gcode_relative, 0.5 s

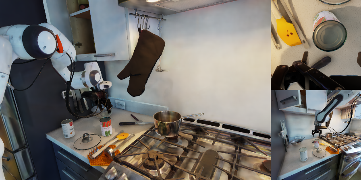R 642 226 166, 17 -2 -99, 8 100 0, 87. Camera 5 -572 564, 75 61 -26, 61 -78 -8

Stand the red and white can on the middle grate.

G91 G1 X-13.0 Y2.0 Z-46.2 A0.0 B0.1 C0.0 S87.2
